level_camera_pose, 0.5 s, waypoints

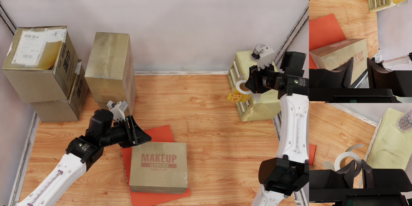R 356 759 517, -33 65 68, 90 0 44, 18. L -39 803 314, 74 50 44, 62 -77 -17, 32. Camera 1027, -1 87 49, 100 1 0
R589690379467565568590500544018 L490701329574550544562423483032

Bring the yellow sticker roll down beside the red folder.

R571692373451569554577505564000 L505697335589524539546440434030
